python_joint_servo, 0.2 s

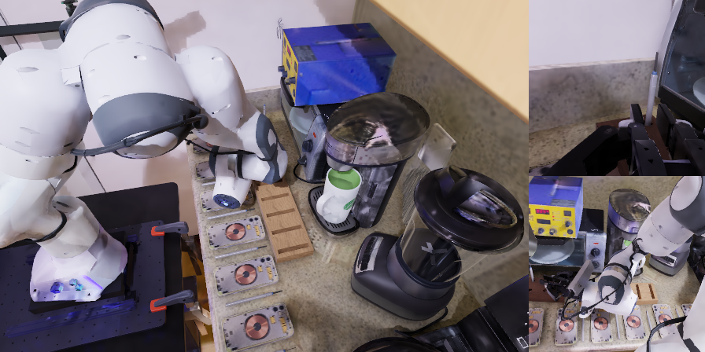R joints -26 39 39 -138 119 120 -6, 483 340 95, 40 91 -6, 91 -40 3, 17. Camera 324 -455 749, 15 65 -75, 97 -23 0
arm.servo_j([-0.447, 0.678, 0.673, -2.402, 2.081, 2.088, -0.107])
arm.gripper.move(0.017)

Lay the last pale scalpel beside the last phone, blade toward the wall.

arm.servo_j([-0.465, 0.720, 0.682, -2.375, 2.070, 2.047, -0.089])
